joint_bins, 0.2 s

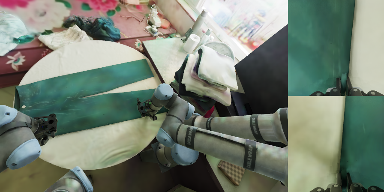R joints -53 -67 -155 -48 90 -52, 258 -274 24, 0 0 -100, 100 -2 0, 11. L joints -70 -82 -147 -41 90 112, 324 279 21, 0 0 -100, -100 4 0, 11. Camera 87 -12 749, 37 -34 -86, -37 -91 20

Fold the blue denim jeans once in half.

128 132 130 123 127 129 1 128 130 130 124 128 127 1
